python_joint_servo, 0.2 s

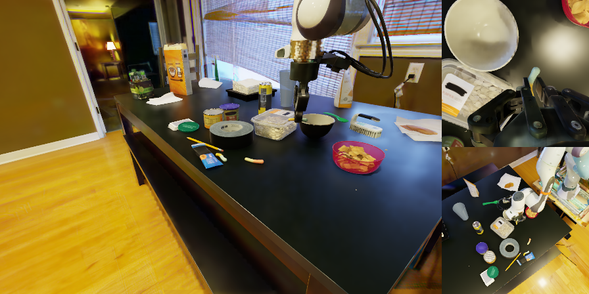R joints -11 22 3 -132 -4 155 -43, 524 -60 97, 0 0 -100, -63 78 0, 17. Camera 170 510 324, 72 -54 -45, -62 -78 -6
arm.servo_j([-0.185, 0.386, 0.060, -2.297, -0.067, 2.698, -0.743])
arm.gripper.move(0.017)

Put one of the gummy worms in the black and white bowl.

arm.servo_j([-0.252, 0.382, 0.043, -2.286, -0.051, 2.682, -0.814])
arm.gripper.move(0.000)
